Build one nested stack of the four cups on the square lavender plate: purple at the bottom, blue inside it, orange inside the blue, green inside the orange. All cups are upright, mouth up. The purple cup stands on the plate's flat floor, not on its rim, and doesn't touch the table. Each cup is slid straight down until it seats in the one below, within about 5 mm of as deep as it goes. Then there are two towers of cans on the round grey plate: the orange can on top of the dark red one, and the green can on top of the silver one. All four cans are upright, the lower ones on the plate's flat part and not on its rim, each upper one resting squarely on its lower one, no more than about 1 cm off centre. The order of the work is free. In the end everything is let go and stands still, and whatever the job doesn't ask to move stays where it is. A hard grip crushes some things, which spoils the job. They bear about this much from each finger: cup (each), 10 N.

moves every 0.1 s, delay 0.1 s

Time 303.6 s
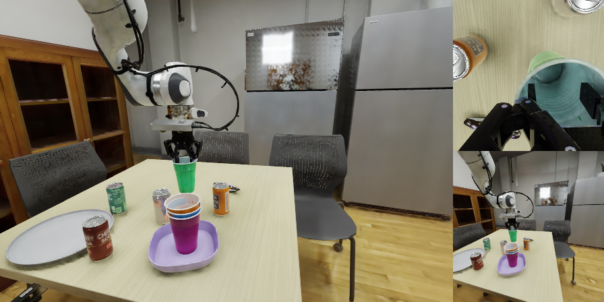C515 R460566441500600499403500524052e436448337

R501502501
R501501503
R500501503
R500501503
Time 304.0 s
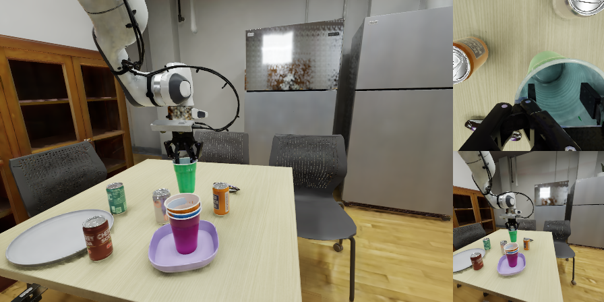C515 R460567441500600499403500524052e436448337

R500501503
R500501503
R500501503
R500501503
R501501503
R501501503
R501501503
R501501503
R501501503
R500502502
R500502502
R500502502
R500502502
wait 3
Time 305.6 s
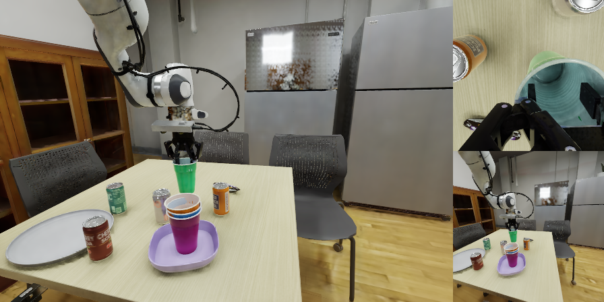C515 R460567441500600499403500524052e436448337

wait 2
R500491499
R500483499
R501462494
R501443487
R502428471
